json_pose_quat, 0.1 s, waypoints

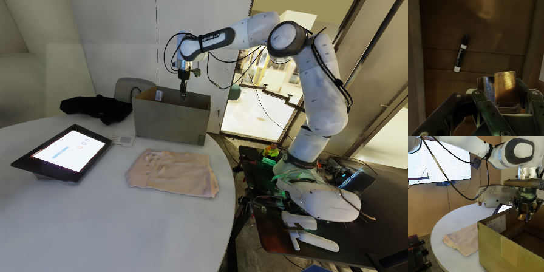R 650 -308 258, -3 -1 -100, -14 99 -1, 43. Camera 442 538 513, 3 -85 -52, -98 -13 15
{"arm": {"position": [0.650, -0.308, 0.258], "rotation": [0.018, 0.069, -0.997, 0.005], "gripper": 0.043}}

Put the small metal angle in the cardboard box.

{"arm": {"position": [0.664, -0.323, 0.169], "rotation": [0.039, 0.079, -0.996, 0.003], "gripper": 0.002}}
